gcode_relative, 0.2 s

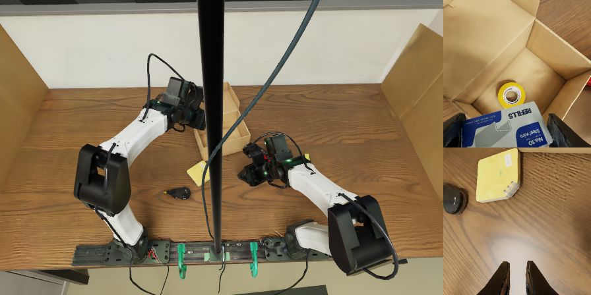R 230 -89 100, 26 62 -74, 55 -72 -42, 13. L 411 45 200, 53 -45 -72, -55 -83 11, 58. Camera -190 -2 907, 55 -2 -83, -2 -100 1

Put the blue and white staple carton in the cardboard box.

T1 G91 G1 X-2.8 Y6.7 Z-5.4 A0.9 B1.9 C-0.3 S12.6
T2 G91 G1 X9.4 Y-23.4 Z-2.6 A2.0 B2.2 C3.9 S52.4
